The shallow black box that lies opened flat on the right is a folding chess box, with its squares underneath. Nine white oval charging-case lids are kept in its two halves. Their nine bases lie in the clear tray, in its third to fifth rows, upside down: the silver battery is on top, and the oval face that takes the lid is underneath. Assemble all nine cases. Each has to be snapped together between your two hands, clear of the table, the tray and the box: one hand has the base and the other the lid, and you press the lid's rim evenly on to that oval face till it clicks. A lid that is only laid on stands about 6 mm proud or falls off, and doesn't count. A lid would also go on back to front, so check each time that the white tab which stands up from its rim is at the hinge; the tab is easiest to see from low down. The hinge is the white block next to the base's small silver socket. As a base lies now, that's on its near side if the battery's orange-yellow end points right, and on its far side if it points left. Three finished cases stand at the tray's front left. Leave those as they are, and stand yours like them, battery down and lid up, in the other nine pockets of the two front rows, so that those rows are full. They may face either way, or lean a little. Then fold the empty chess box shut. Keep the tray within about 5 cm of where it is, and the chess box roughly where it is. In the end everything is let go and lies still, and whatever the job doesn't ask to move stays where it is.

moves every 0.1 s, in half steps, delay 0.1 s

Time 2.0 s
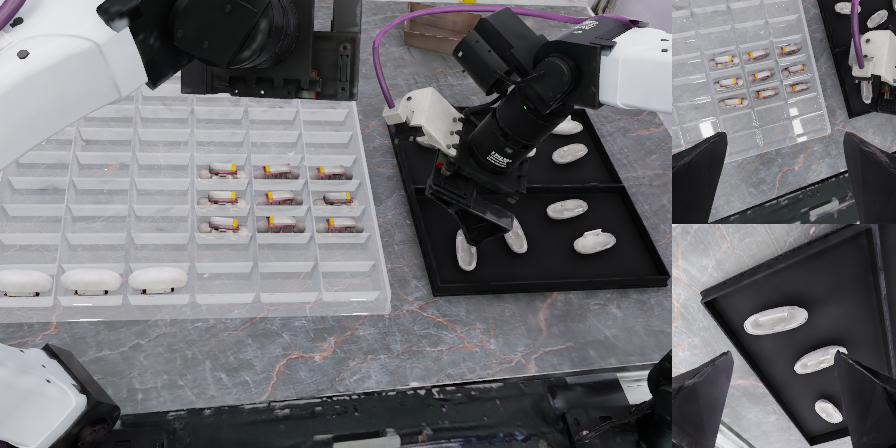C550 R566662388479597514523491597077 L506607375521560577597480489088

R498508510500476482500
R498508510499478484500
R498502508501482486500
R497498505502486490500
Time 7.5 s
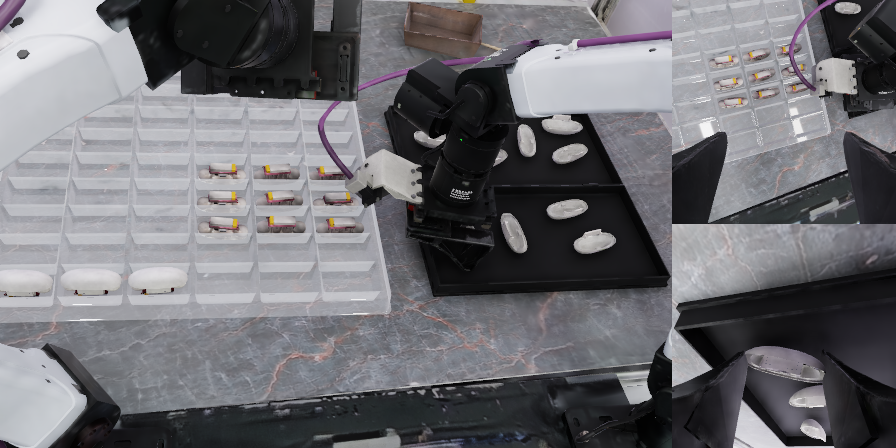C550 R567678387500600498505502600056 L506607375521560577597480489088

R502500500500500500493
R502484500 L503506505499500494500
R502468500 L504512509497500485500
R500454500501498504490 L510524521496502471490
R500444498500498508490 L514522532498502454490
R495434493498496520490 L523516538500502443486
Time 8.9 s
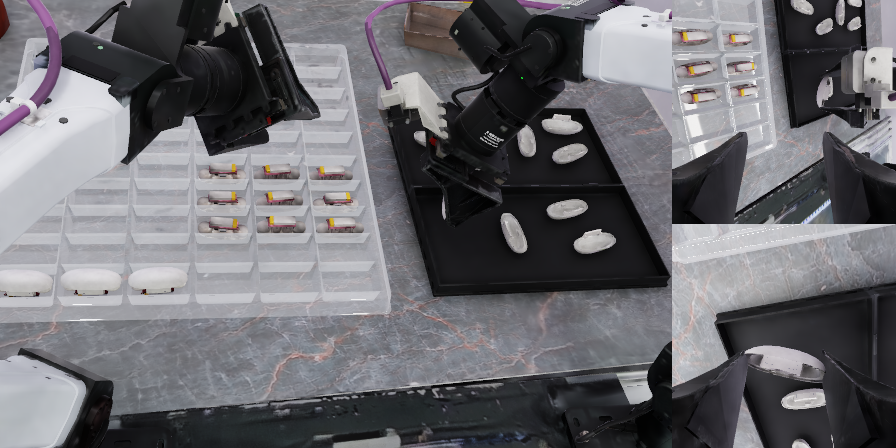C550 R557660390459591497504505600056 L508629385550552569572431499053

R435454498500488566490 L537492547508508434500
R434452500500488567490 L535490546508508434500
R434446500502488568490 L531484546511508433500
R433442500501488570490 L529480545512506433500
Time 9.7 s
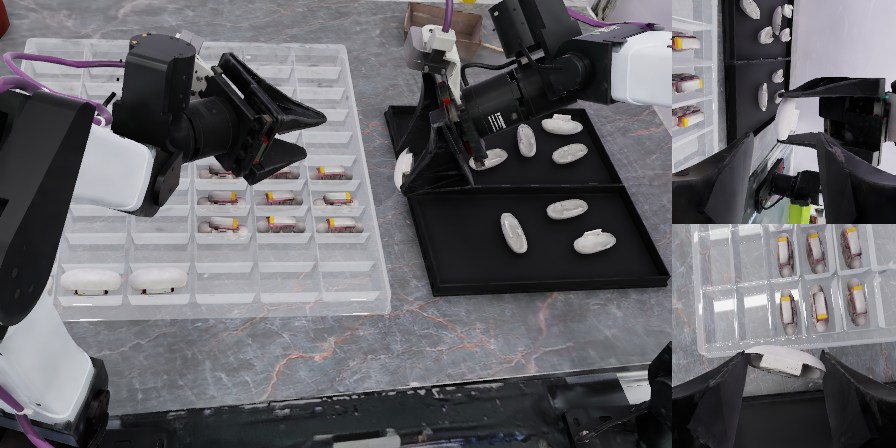C550 R542652392419559493496507600056 L515644396570527566528405510048

R440426503504490568490 L529440508520504453500
R453436502505492554490 L522432501522504466500
R461442502504492548490 L519436496522504476500
R467456499503492542490 L511454494516504485500
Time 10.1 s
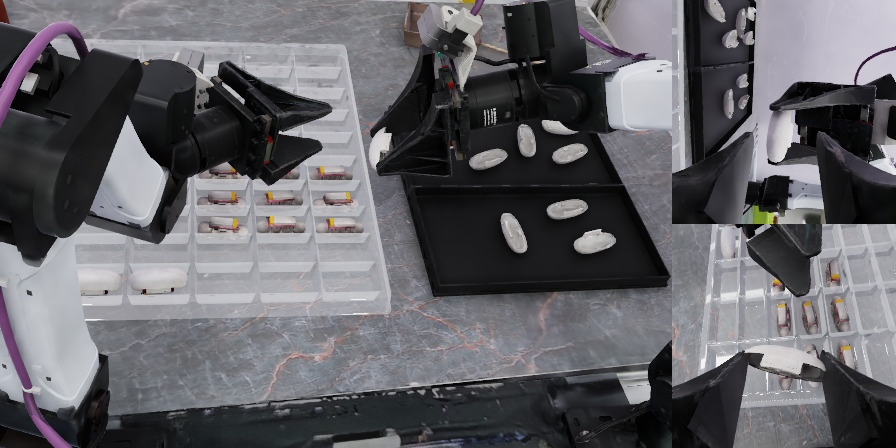C550 R533645393406533492493506600056 L518644400573512568507401510048

R472470496500492537490 L507470495510504490500
R478478495500494531490 L507480495508502493500
R482478496502496527490 L507484495507502495500
R485476495503496525490 L505488495507502497500
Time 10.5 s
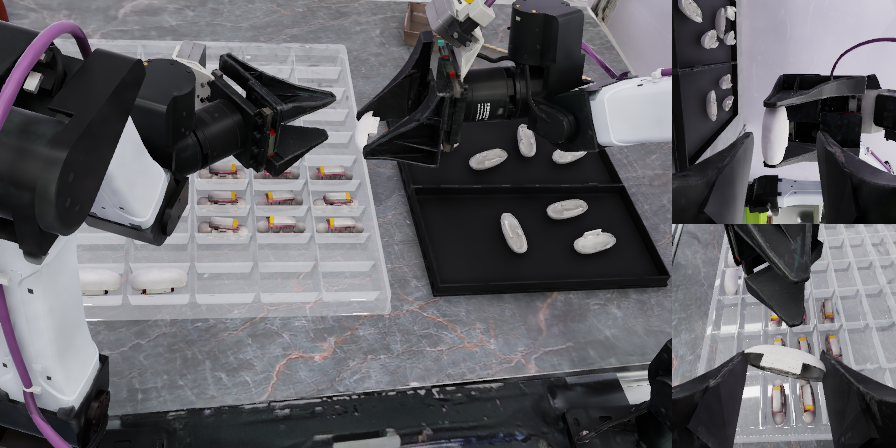C550 R528640395402516490491504599056 L518639399573504568501400505048

R487480495503496523490 L503494497
R485484493502496521490 L500498500
R490490492501496516490
R494494489501496513490
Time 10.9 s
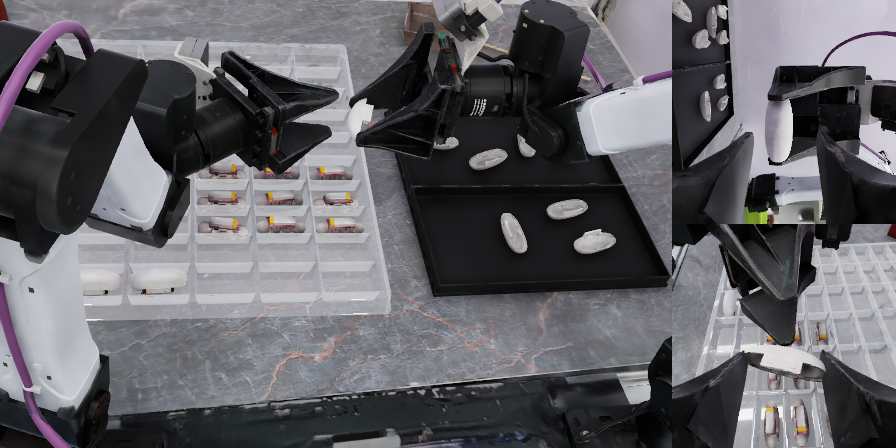C550 R526638396401507490490503599056 L519638399574501567500400502048

R497498485500498508490
R499502484
R501506486
R501508486
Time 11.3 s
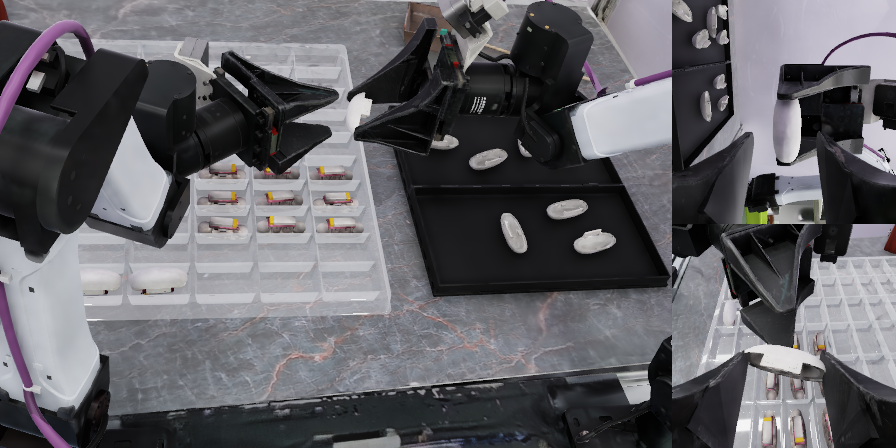C550 R526636396401502489489502599056 L519638399574501567500400502048

R501508488
R498504491
R498502498
hold
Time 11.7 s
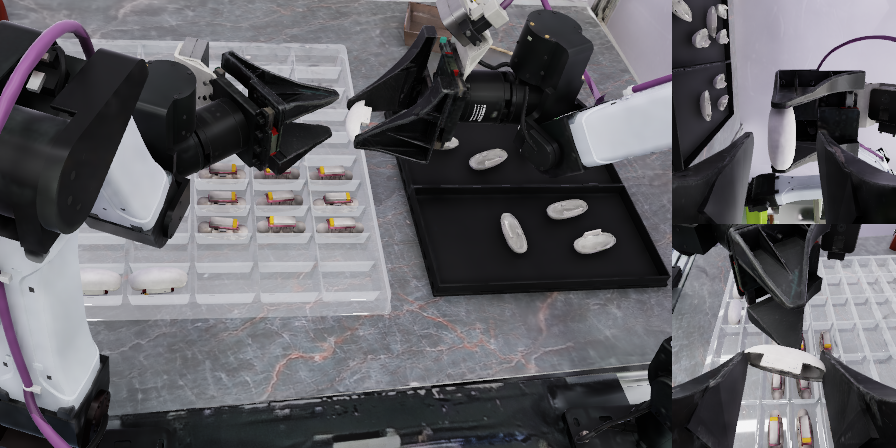C550 R526637395401501488488502599056 L519638399574501567500400502048

hold
hold
hold
L505502505500506502500
L510502510500512502500
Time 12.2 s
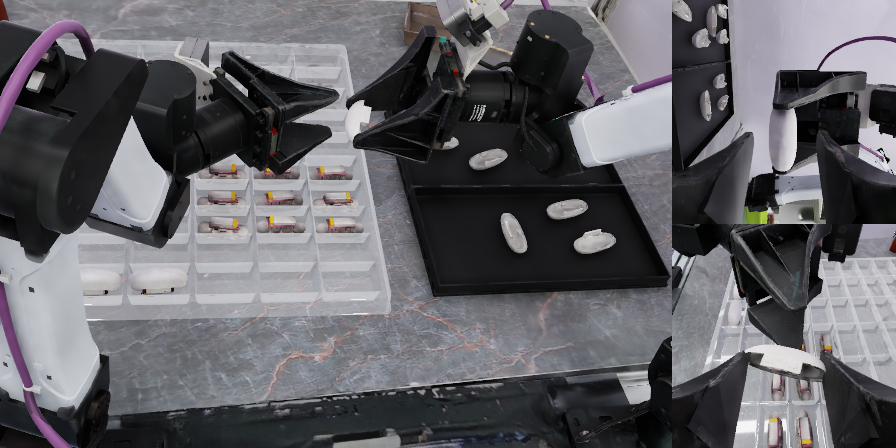C550 R525637394401501488488502599056 L519638399574501567500400502048

L514502513500518502500
L515496517504520501500
L515490514506522501500
L514488511506522501500
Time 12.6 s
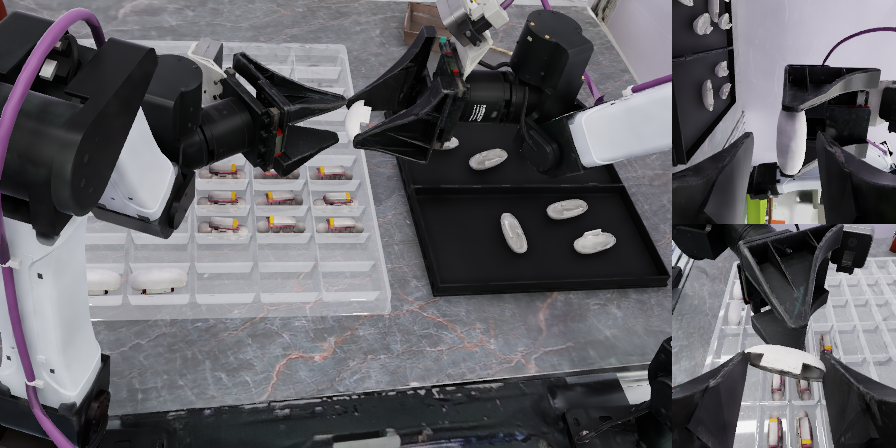C550 R525637394401501488488502599056 L521640399579503561500400505048

L510488510506522501500
L510488508506522501500
L509492504505520503500
L510494502505520503500
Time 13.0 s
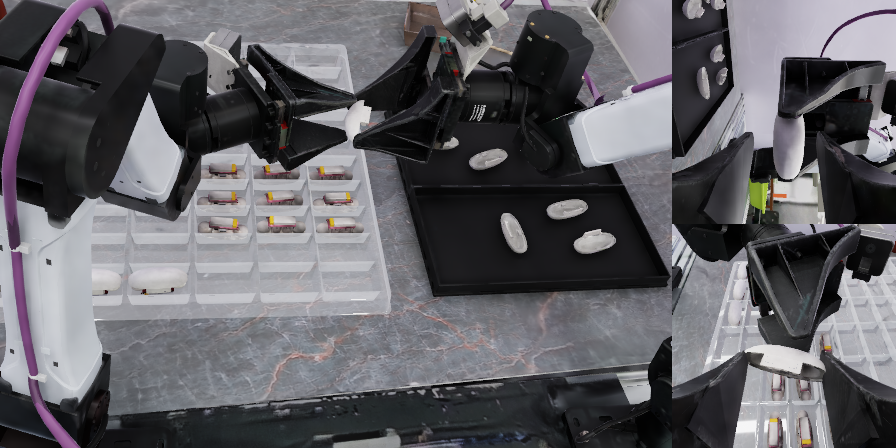C550 R525637394401501488488502599056 L525639400586502551501400504048

L513494497506514501500
L518494494506508501500
L516494493
L513492495
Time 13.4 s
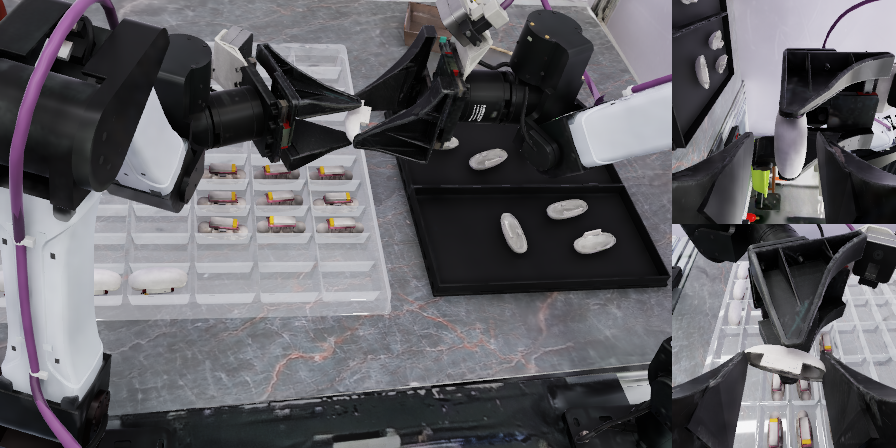C550 R525637394401501488488502599056 L526639399589503545501400504048

L511492498
L504492501
L502492502
L502492502
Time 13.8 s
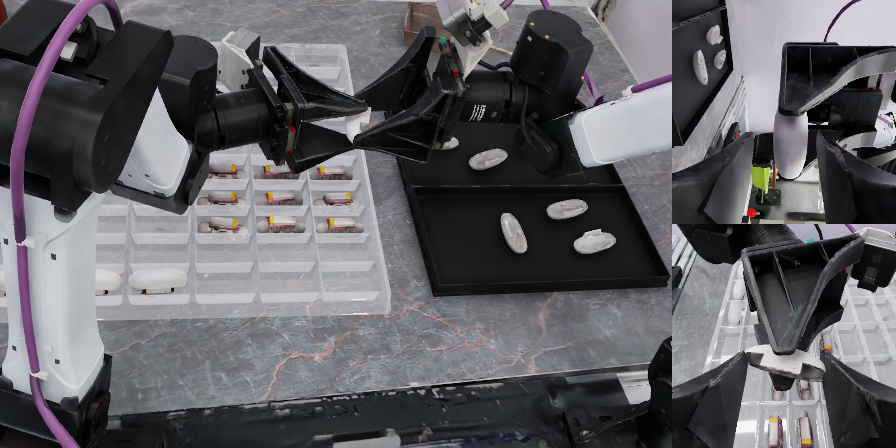C550 R525637394401501488488502599056 L528639398590503544501400503048

L502492502
L502492502
L502492502504498501460
L500492502502500500460
L500492502502500500463
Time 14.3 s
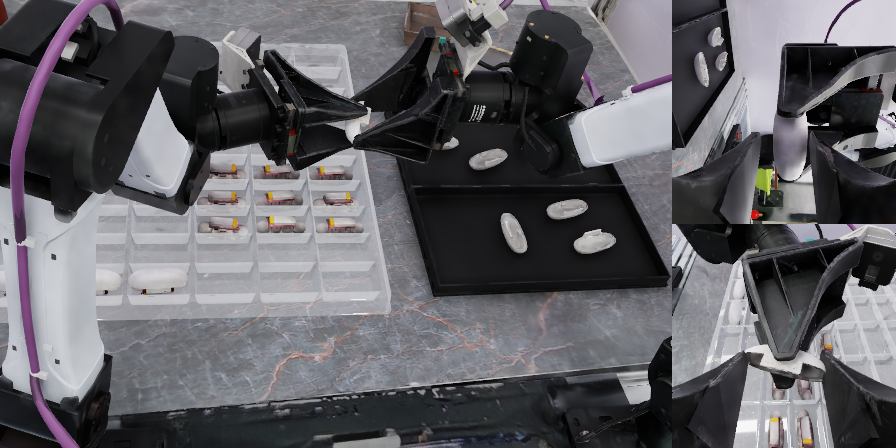C550 R526637394401502488488503599056 L528639398590503544502400502030

R500494502 L498496502500500500478
R500494500 L500494502500500500478
R500494500 L500494502500500500478
R500494500502500500516 L500496502
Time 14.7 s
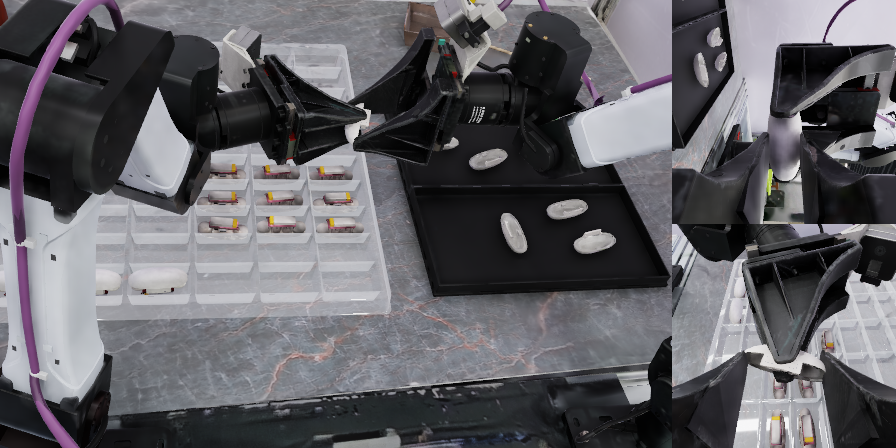C550 R526638394401502488488503599056 L528639398590503544502400502022

R500494500502500500516 L500496502
R500494500502500500514 L500496502
R500494500 L500494502
R500494502 L500492502
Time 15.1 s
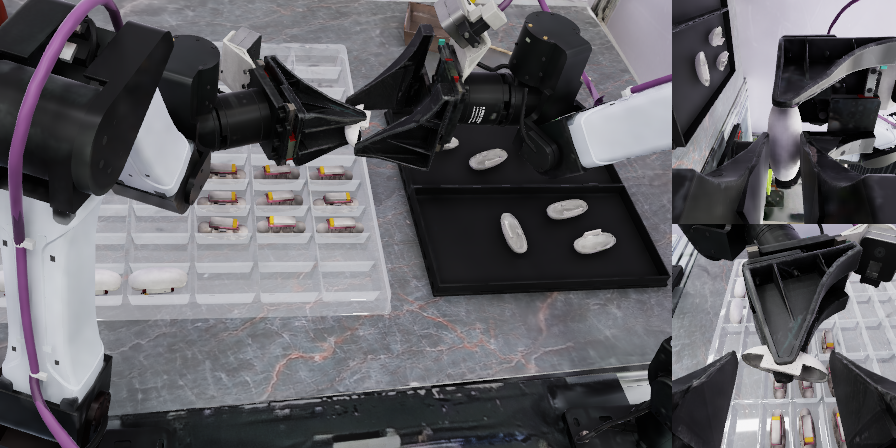C550 R526637394401502488488503599070 L528639398590503544502400503022

R500494502 L500492502
R500494500 L500494502
R504494501 L483494504502498498490
R508492502 L468498507
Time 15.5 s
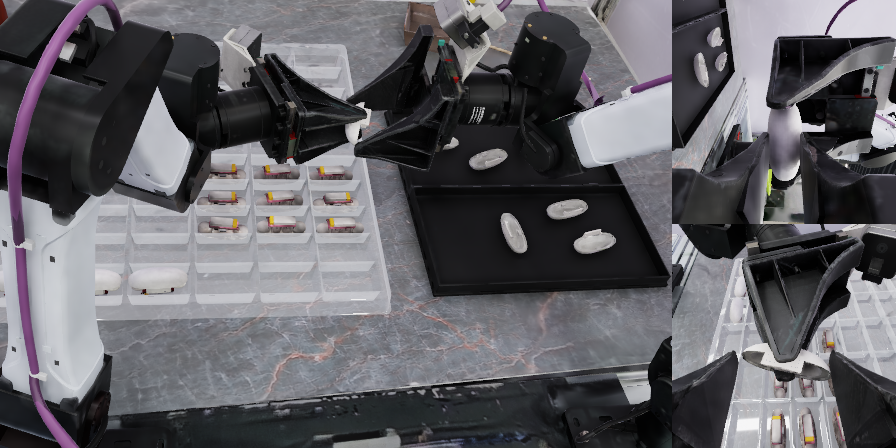C550 R526638394401502488488503599070 L528639398590503544502400502022

R514492503 L442496514500486498490
R520492502 L418498519500476498490
R522492501 L421498516500474498490
R515498495503498497500 L410504519498466498490
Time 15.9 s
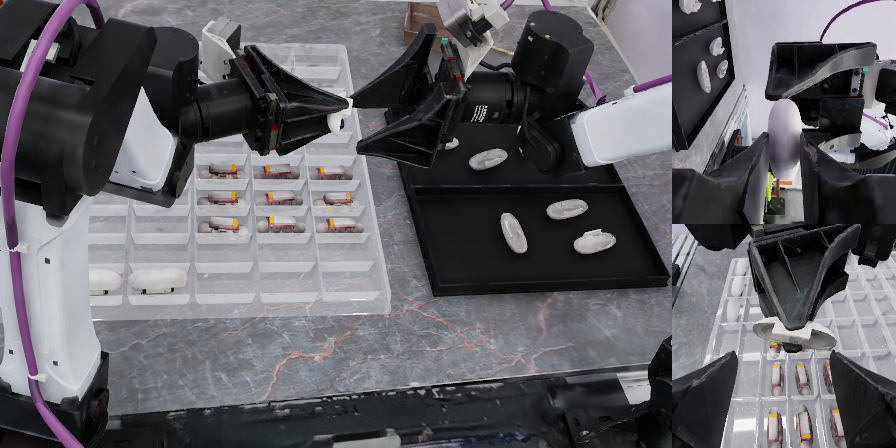C550 R527637395401502489489503599071 L521637401587502549502400501023

R506506491502496490500 L412508518496464499490
R501510488503496486500 L417512515494464499490
R484516488503496478488 L412510518497462497490
R465516490506498473488 L409512521495460497490
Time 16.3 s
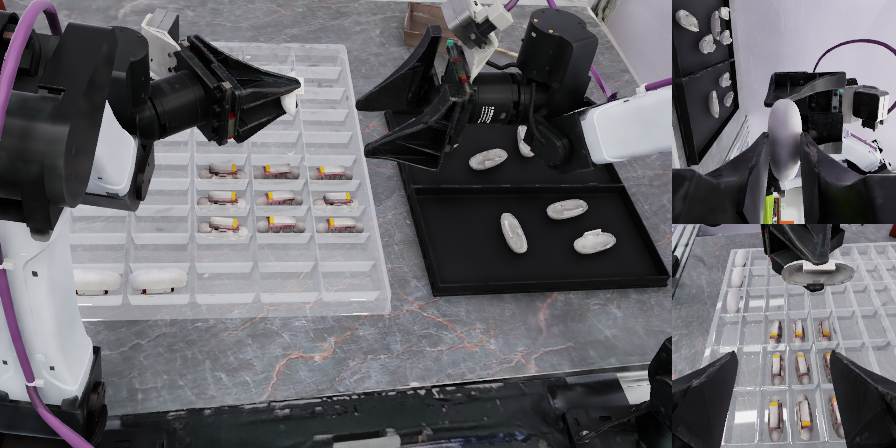C550 R528638395401505489490503599071 L509636404579501562502400500023

R453514490508498471491 L414516520493462496490
R447522489509500467487 L410514519495460497490
R451530491508502463487 L410510519495460497490
R454530494508502463491 L415512516495462497490
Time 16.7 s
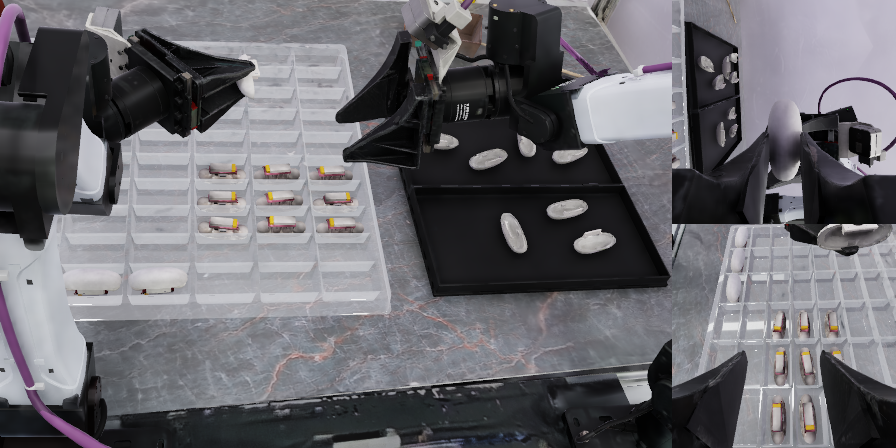C550 R522641393403520487487501599052 L495636408564501577502400500023

R450538495507502460486 L410514519495460497490
R450552495505504458487 L408516519493458494490
R454558496503504460490 L413518516493460494490
R453558492503504458484 L408518517493458494490
